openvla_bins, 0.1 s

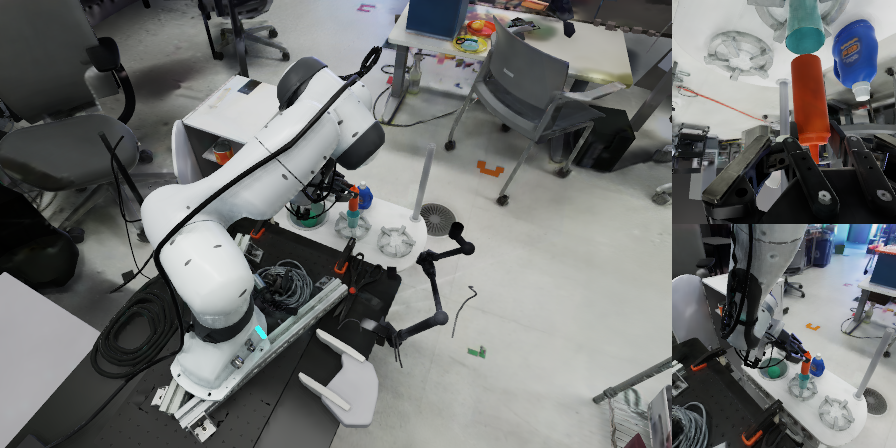R 58 -110 1311, 75 22 62, -28 -75 60, 35. Camera 1154, 0 -62 -78

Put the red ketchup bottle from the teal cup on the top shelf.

126 125 124 128 127 126 1
